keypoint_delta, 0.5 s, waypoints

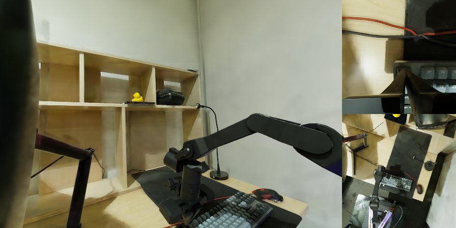R 36 318 454, -13 97 18, 81 0 59, 0. Camera 373, 0 -6 100, 100 4 0

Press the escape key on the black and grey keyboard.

R500509501499501499499501499
